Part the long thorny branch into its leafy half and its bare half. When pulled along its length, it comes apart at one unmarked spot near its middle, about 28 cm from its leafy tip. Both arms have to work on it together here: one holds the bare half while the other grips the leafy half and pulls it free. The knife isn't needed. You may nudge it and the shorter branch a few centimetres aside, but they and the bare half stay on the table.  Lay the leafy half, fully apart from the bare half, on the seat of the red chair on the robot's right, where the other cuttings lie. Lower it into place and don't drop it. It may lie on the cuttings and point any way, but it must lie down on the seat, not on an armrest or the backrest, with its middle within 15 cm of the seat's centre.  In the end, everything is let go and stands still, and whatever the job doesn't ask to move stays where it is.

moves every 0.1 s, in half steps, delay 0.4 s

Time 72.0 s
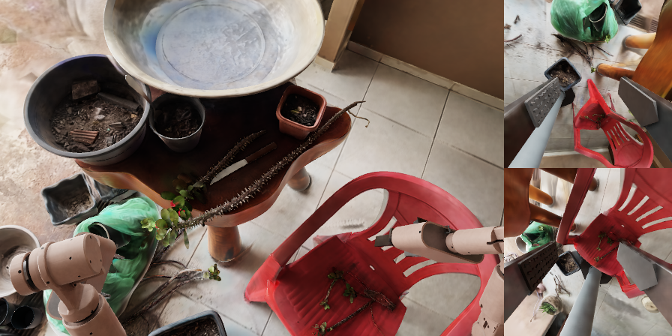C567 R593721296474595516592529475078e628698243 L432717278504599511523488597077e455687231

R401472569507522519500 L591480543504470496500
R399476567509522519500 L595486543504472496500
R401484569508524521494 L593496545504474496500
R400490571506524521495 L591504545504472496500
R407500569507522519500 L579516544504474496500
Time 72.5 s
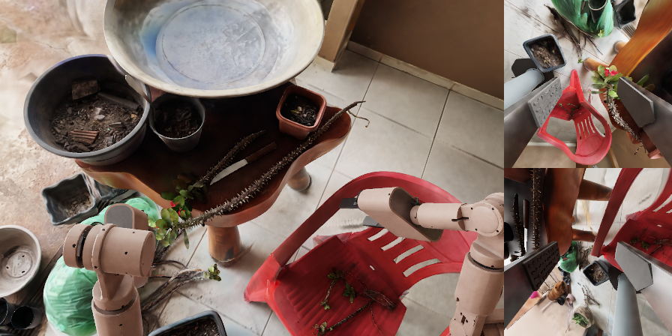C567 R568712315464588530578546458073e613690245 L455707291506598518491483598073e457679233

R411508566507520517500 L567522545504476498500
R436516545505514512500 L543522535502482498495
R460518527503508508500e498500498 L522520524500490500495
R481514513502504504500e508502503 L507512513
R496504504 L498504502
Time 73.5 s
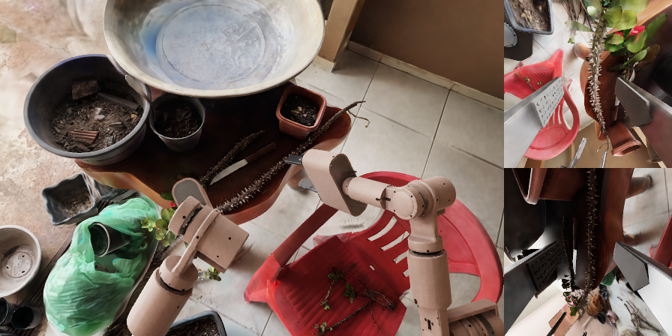C567 R536712340456575549550566444068e596684242 L484710308504597525456479588069e458670235

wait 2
R500504506502502502482 L501518510502500500469
R497508512504502504482 L503536520502500500469
R497516516506500506492 L504562528502500502488
R497518520508500507500 L503578534
R499516516506502504500e520518499 L502570526502502502500e482520503
R497512510504502504500e522512504 L501554518e480518503
R502506506 L499542512
L499528508
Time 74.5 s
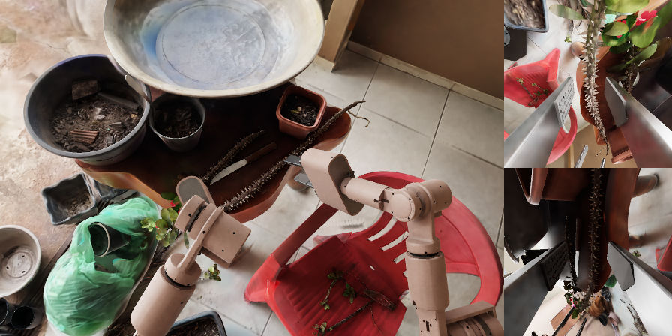C567 R535713342454572552548570447051e597686242 L485718313503596527457477587039e458672235

L500514504502500500461
L500504500502500500461e492508501
L500502500500500500478
L498500500500500500478
L498500500500500500478
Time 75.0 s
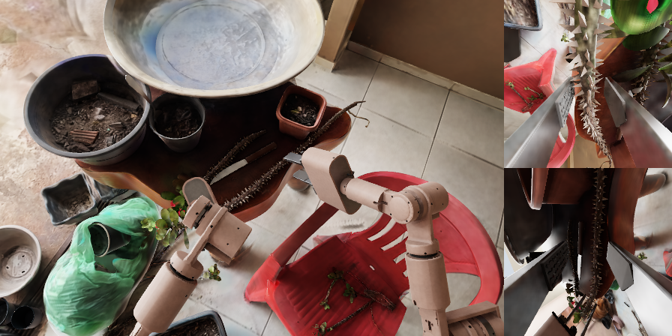C567 R535714345452569555545573448050e600689242 L485730318503596528457476587031e456675235

L500490498
L504476496
L506470494
Re516498505 L506468494
Re518496507 L506470494
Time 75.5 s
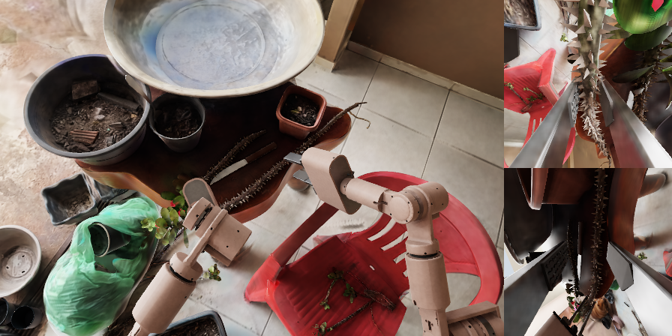C567 R535714345452569555545573448050e600689242 L485730318503596528458475587023e455675235

L504474496
L504484498
L502494500e490492503
Le490496503
hold
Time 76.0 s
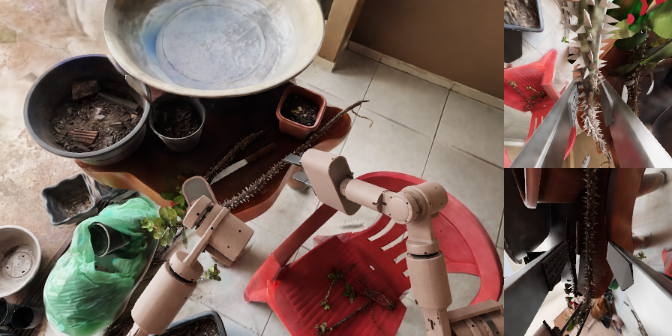C567 R535716344453569554546572448050e601689242 L486724316502596528458476587023e455672236

hold
hold
hold
hold
hold
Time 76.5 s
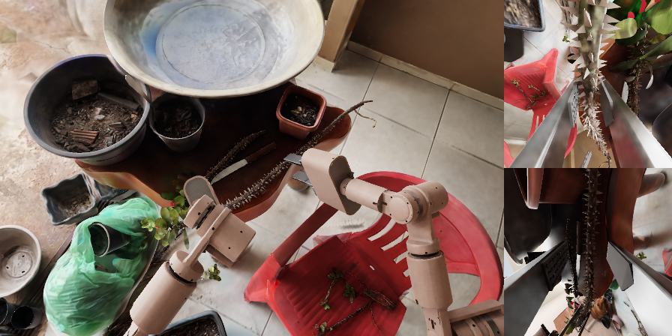C567 R535715344452569554546572448050e602689242 L487723315502596527458476587023e455671236

hold
R491516509500500500490
R483530519500500500490
R476536526
R472538528
R478530520
R485516515
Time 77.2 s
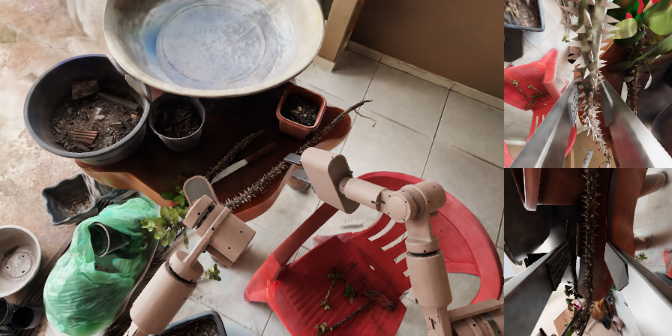C567 R535718346453569555545572448043e601688243 L487722316502596527458476587023e455671236

R492508505500500500460
R496500500500500500460
R500500500500498498480
R500500500500498498480
R498498500500498500480
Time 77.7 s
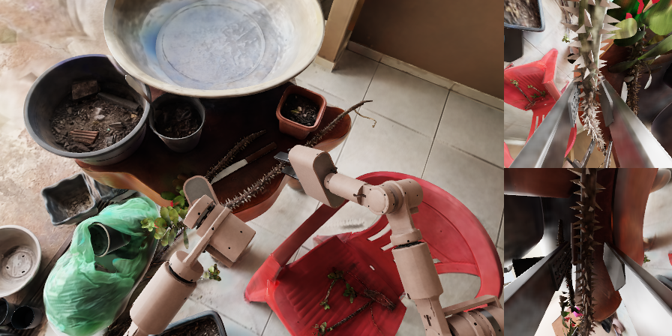C567 R530725351453569554545572448031e598682244 L487722316502596527458476587023e455671236

L493500491
L483500485
L477502480e470526502
Re512500503 L476504478e468528500
Re514500503 L470504476
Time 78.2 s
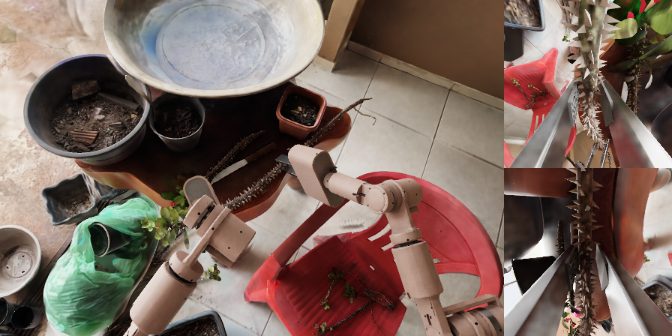C567 R529725352453570554546572448021e598681244 L487722315503596528457476587023e454672236

R506500502 L470504476
L483504487
L494504498
L498500500
hold
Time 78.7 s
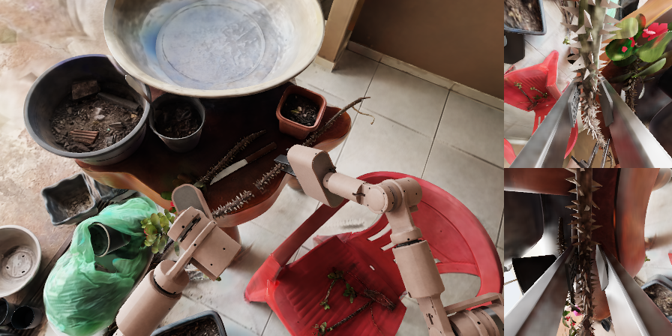C567 R529725351452570554546572448021e598680244 L481721310503596528458475587023e448678236

hold
hold
hold
R498510502 L502500496
R496518506500498500490 L503498492500502500490
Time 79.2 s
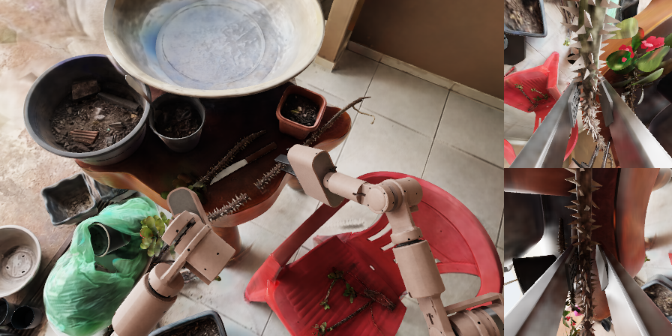C567 R529725351452569554546572448021e599680244 L479722309503596528458476587023e446680236

R494520506500496500490 L503496486500504500490
R494518504500496500490 L505496484500506500490
R494504504500498500514 L505496480500508500490
R496492504500500502507 L508494479500508500490
R498484498500500500509 L512494475500508500490
R504482494500500500505 L516496473500510500490
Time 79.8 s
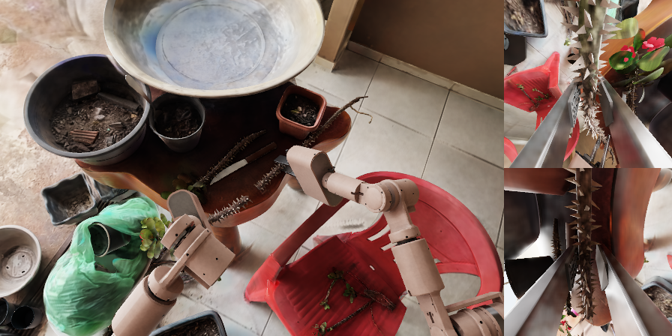C567 R529728353452570553548572449021e598678245 L480721308503596528459475588023e446681236

R511476485500498500505 L522496472500512500490
R520472477 L526496470500512500490
R524462454494504498500 L530496474500512500490
R527452434488506495500 L532498478500512500490
R518454415479508492500e518490507 L529500482500512500490
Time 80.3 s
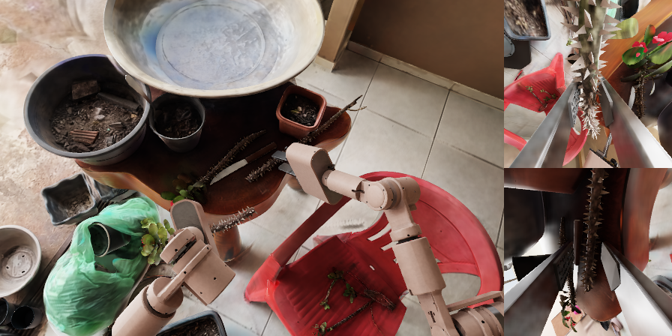C567 R528724352451569553547573450036e598677245 L482719301505596528466475591023e446684235

R507454404471512492500e501462510 L529500484500512500490
R495458399469512490506 L525500488498508500490
R483462398469512490506 L523500490498508500490
R472470398471510490500 L519500493500506500490
R464476395469512492500 L516500495500504500490
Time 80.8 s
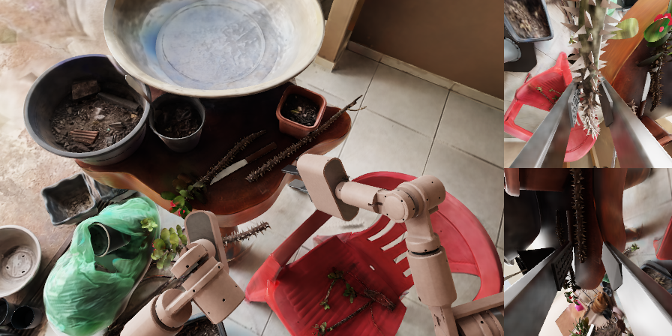C567 R533715335456577546545563437037e602683244 L490719296508596528476475594023e449686234

R459488405471512492505 L512500497
R456498413475510492505 L508500497500504500490
R462506439482506495500 L504500498e488496505
R471510464488502497500e488474495 Le486494505
R485506483494502500500e502482502
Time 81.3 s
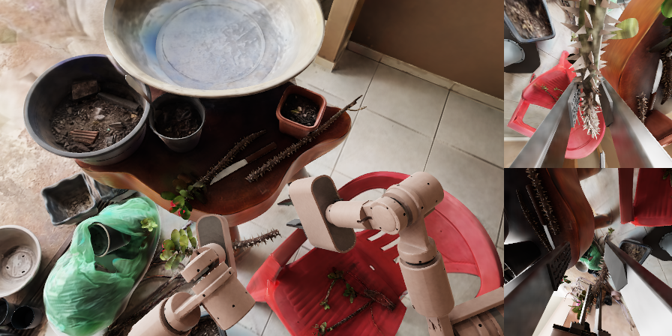C567 R528707309468591526540538416044e593671244 L495719293510596526482476595023e451686234

R498500496
hold
hold
hold
R496518502500500500494
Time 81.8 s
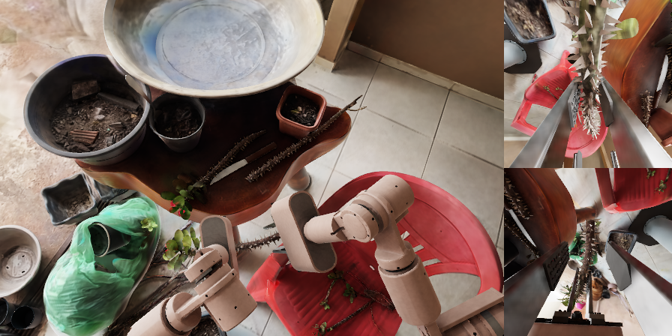C567 R521709297471595514537525410047e587665241 L496719292510596526484476596023e450685234

R492534501500500500494
R488548503
R484556505
R488544503e502508500
R492528501e506500502
R498514500498498498460
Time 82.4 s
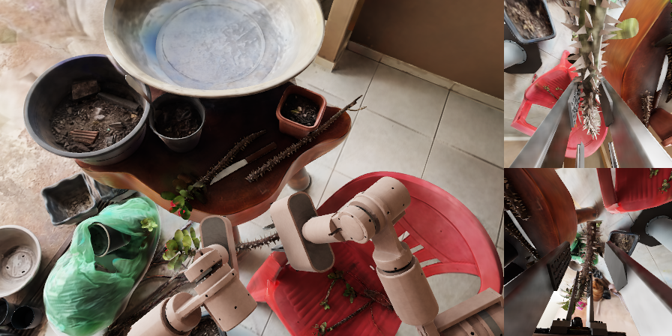C567 R520714298471595515536525410042e587667241 L496719293510596526484476596023e450685234

R500502500500500500460
R498498500500500500478
R500502500500500500478
R500500500500500500478
hold
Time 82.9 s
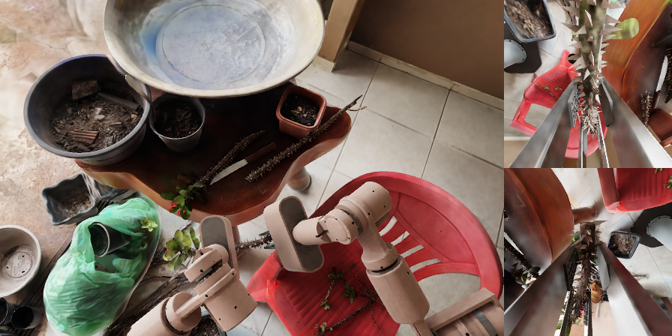C567 R518721298472595514537524410022e587669241 L496719293510596526483476596023e450685234

hold
hold
hold
L500500500500500500522
L500500500500500500522
L500500500500498500511
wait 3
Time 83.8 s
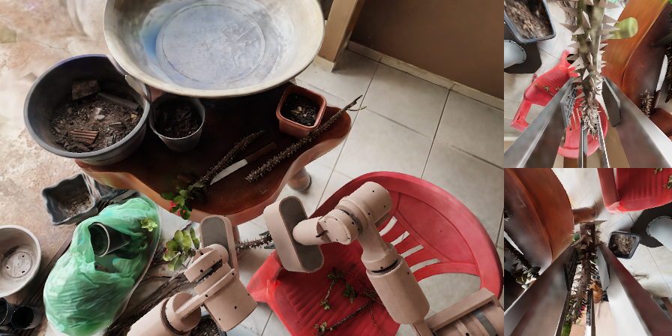C567 R518721298472595514537524410022e588669241 L496719293510596526484476596038e450685234

R511516491 L496482496500500500506
R524532480 L491462489500500500506
R552552470 L471442486502504500500
R577570466 L453432484502508500500
R595576469500496502490 L435444489500514500500
R607578470498494502490e609598492 L422458494500518500500
R612580474498494500490e609586484 L434474499500514500500
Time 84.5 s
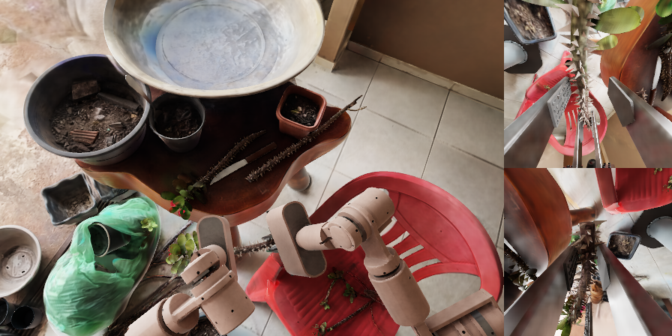C567 R521724296471595515537525410022e592677241 L494714291510596526484476596049e449683235

R610582478498494500490 L452488500500508500500
R612582482498496502490 L474494500
R608582482500496502490 L492498499
R607584484500494500490 Le482494501
R604586484498494500490 Le482492503
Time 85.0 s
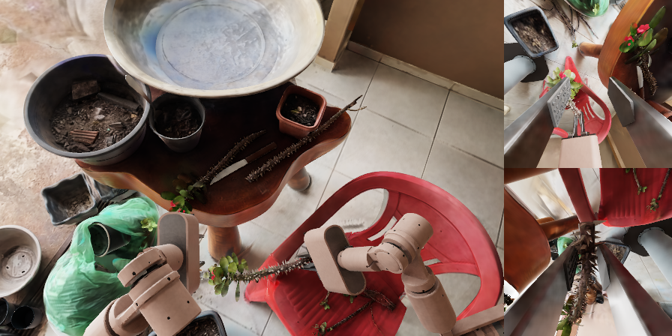C567 R545743288470594513541526412022e616702239 L479703289513596525497476597049e439678237

R599592487498496502490
R597596487498496502490
R593600487498496500490e559538440
R585604488498496500490e546534443
R575610490498498502490
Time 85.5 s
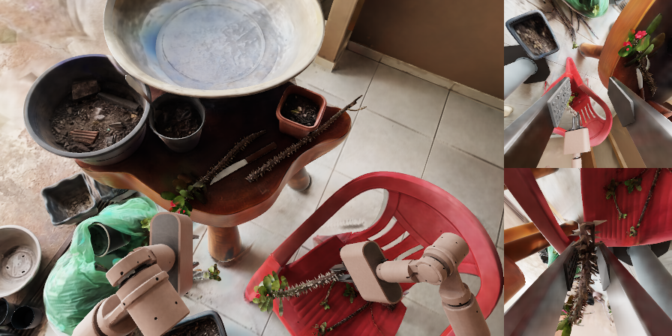C567 R572765283467594511547526415022e640717228 L476703289513596524498476597049e435677237

R569614489498498502490
R559618490
R549622492
R536624495
R527624494
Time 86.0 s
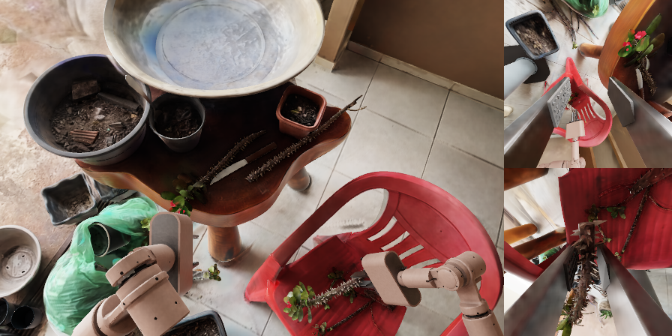C567 R593791281465593509551527418022e654726214 L476703289513596524498476597049e435677237

R512604495
R506584496e456512505
R500554498e463506507
R496534496 Le490496501
R498524498 Le490496501
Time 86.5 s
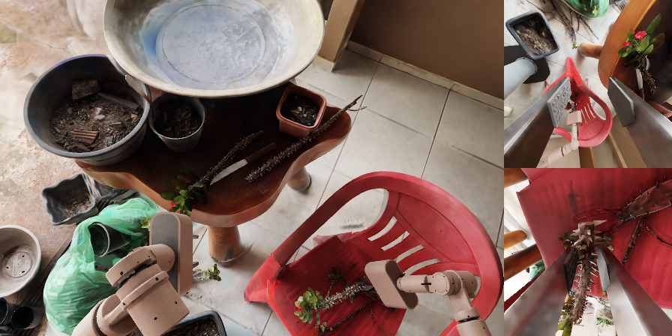C567 R604823280465593508551526418022e653731208 L476703289513596524498476597049e435677237

R498518502
R498510500
hold
hold
hold
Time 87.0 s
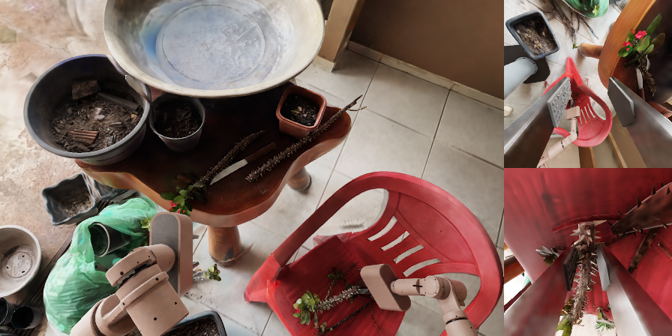C567 R605835280465594508551525418022e647732209 L477703289514596524498476597049e434676237

hold
hold
R500500500500500500517
R500500502500500500517
R500500500500500500508
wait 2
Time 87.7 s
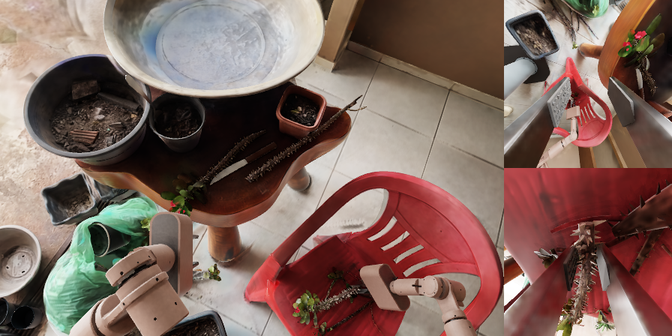C567 R604836280465594508551526418026e646732209 L476703289513596524498476597049e434676237

hold
R506480500500500500512
R512462497498500500512
R518438495
R520418497
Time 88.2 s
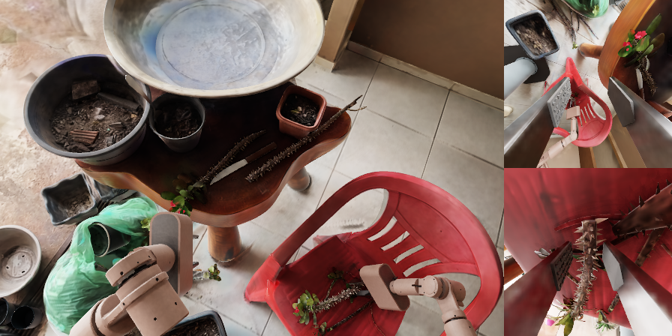C567 R604836280465593508551526418038e647732209 L476703289513596524498476597049e434676237

R516410499
R512410499
R506432500
R504454502
R502478500
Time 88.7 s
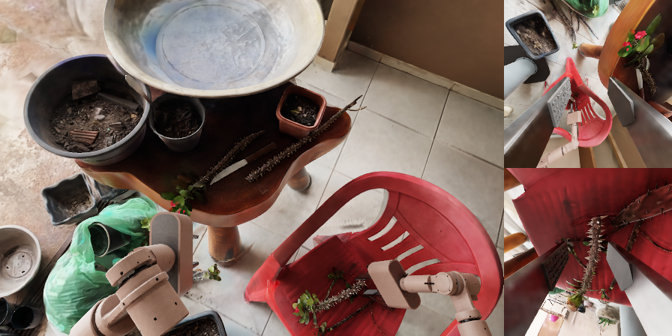C567 R607820281465593508549526417049e654731207 L476703289513596524498476597049e434676237

R502494500
hold
hold
hold
hold
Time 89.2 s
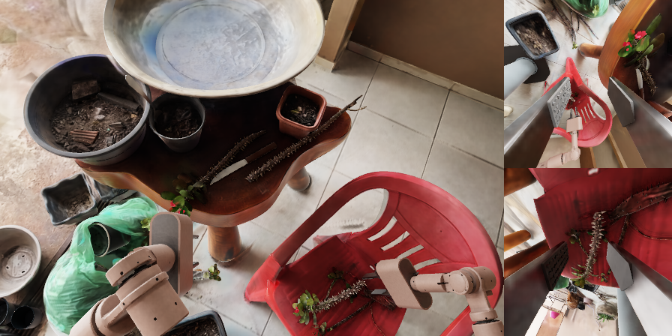C567 R608807280465593508550526417049e659729207 L476703289513596524498476597049e434676237

hold
hold
hold
hold
hold
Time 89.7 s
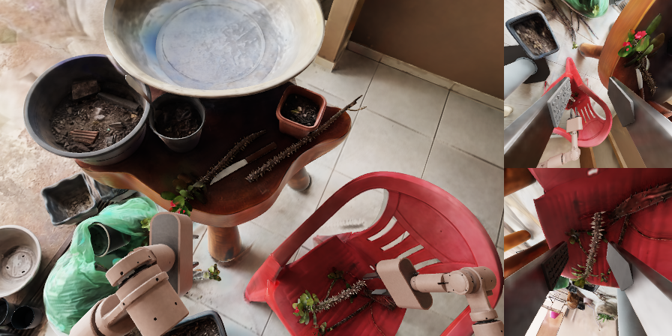C567 R608807280465593508550526417049e659729207 L476703289513596524498476597049e434676237

hold
hold
hold
hold
hold
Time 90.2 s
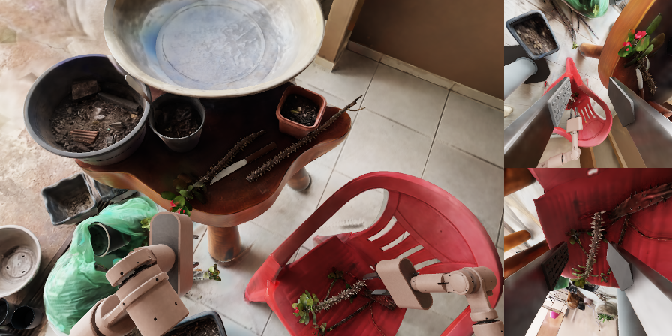C567 R608807280465593508550526417049e659729207 L476703289513596524498476597049e434676237

done
